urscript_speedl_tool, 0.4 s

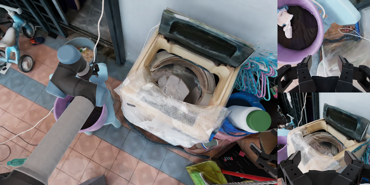R 406 589 44, -43 41 81, 88 0 47, 85. L -245 854 364, 6 100 7, 61 -9 79, 51. Camera 1666, 0 95 32, 100 0 0

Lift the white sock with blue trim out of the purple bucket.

speedl(in_tool([0.000, 0.000, 0.000, 0.00, 0.00, 0.00]), a=5) # right
rq_move(0) # right
speedl(in_tool([0.047, -0.224, 0.152, 0.13, -0.01, 0.01]), a=5) # left
rq_move(79) # left
